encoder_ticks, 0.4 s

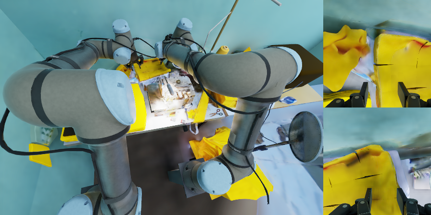R joints -82 -123 -80 -53 100 16, 761 -233 149, 23 19 -95, -10 -97 -22, 44. L joints -97 -126 -75 -57 82 -16, 737 -20 143, 20 -18 -96, 11 -97 20, 51. Camera 69 4 740, 46 -19 -86, -22 -97 10
1116,644,1142,1446,3188,2231,44,939,616,1191,1394,2980,1867,51

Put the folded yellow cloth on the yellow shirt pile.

1116,644,1142,1446,3188,2231,43,937,604,1191,1405,2979,1866,51
